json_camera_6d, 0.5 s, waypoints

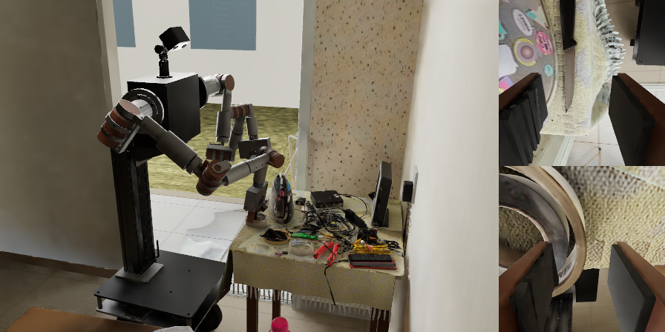R 11 213 1841, -16 92 35, -35 28 -89, 30. L 39 18 2077, 14 97 19, -93 6 37, 36. Camera 876, 0 -94 -34
{"right": {"position": [0.011, 0.213, 1.841], "rotation": [0.924, 0.267, -0.275, -0.347, 0.281, -0.895], "gripper": 0.030}, "left": {"position": [0.039, 0.018, 2.077], "rotation": [-0.348, 0.230, -0.909, -0.928, 0.055, 0.369], "gripper": 0.036}}

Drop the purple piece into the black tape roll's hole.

{"right": {"position": [0.008, 0.181, 1.824], "rotation": [0.935, 0.176, -0.307, -0.348, 0.306, -0.886], "gripper": 0.030}, "left": {"position": [0.039, 0.018, 2.077], "rotation": [-0.348, 0.230, -0.909, -0.928, 0.055, 0.369], "gripper": 0.035}}
